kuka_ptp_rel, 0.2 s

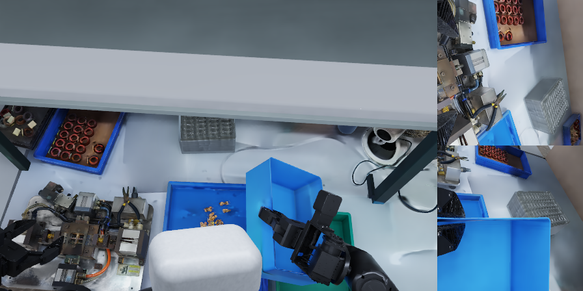R joints 22 -53 -14 -155 -123 28 -58, 338 -136 314, 63 42 -66, 2 -85 -53, 6. L joints 32 8 59 -139 0 45 -77, 269 442 243, 74 -32 -59, -39 -92 1, 92. Camera -5 -30 1265, 49 3 -87, 7 -100 1

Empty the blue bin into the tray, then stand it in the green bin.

R: PTP_REL {A1 0.94, A2 0.31, A3 0.48, A4 0.13, A5 2.41, A6 0.92, A7 0.26}
R: GRIP(0.0)
